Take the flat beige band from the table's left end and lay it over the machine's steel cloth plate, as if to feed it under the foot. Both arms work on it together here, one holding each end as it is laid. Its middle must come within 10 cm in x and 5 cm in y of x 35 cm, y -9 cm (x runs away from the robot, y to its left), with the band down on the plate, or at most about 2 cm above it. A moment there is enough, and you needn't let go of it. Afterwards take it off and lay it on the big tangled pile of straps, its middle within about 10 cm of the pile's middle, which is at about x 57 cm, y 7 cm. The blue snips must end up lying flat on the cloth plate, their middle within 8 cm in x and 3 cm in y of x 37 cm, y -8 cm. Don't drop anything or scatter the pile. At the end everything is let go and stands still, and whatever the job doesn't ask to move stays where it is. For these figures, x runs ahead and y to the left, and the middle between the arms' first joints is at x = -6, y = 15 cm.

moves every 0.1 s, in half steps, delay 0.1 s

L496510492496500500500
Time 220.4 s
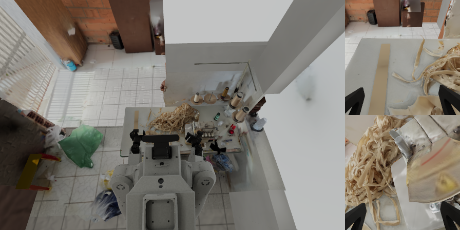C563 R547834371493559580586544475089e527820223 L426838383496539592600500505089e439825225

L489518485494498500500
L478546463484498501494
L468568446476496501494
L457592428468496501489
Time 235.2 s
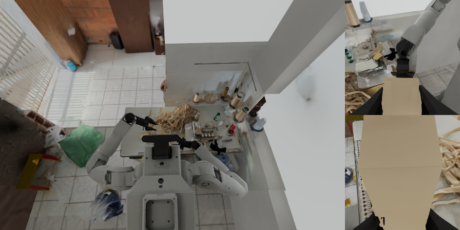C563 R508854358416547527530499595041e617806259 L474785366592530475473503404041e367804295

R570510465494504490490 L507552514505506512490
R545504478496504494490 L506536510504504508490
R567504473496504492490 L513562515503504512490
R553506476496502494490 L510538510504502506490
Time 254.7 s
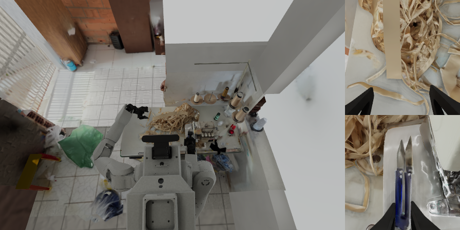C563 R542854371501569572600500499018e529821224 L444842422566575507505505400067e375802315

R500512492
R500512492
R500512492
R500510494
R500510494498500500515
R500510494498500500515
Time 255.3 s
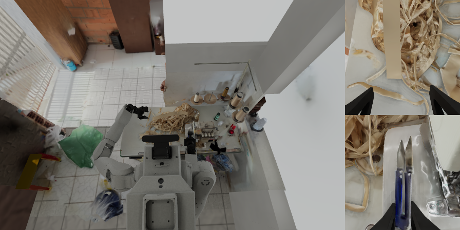C563 R542855371501570572600499499020e530821224 L444842422566575507505505400067e375802315

R502504496498500500510
R502490506
R502490506
R500492504
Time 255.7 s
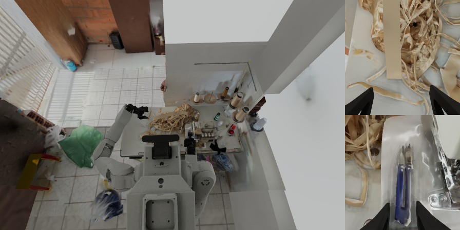C563 R542857369501572570600499499031e530820223 L444842422566575507505505400067e375802315

R500494504
R500472496
R501450486
R496424456
R489418425e536456422
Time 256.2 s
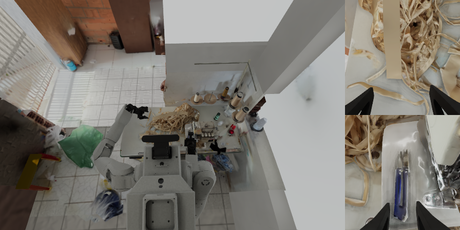C563 R542848367501571571600500499031e531819221 L444842422566575507505505400067e375802315

R491452440e535464438
R501486470
R508502498
hold
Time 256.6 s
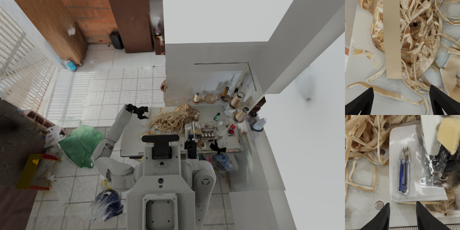C563 R541842359501571571600500499031e535815213 L444842422566575507505505400067e375802315

hold
hold
hold
hold
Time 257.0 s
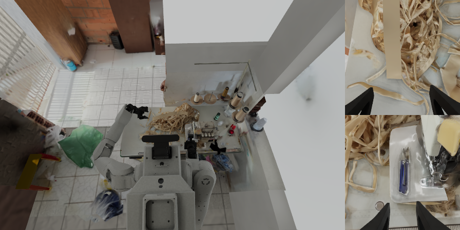C563 R541841360501571571600500499031e535815213 L444842422566575507505505400067e375802315

hold
hold
hold
hold
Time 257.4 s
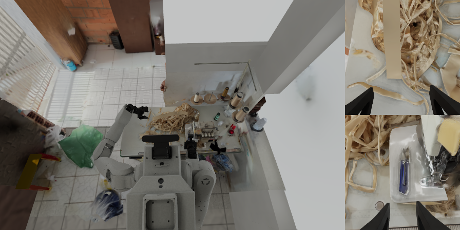C563 R541841360501571571600499499031e535815213 L444842422566575507505505400067e375802315

hold
hold
hold
hold
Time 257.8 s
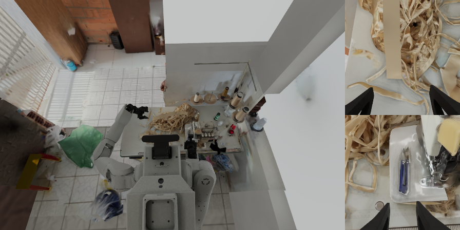C563 R541842360501571571600499499031e535815213 L444842422566575507505505400067e375802315

done
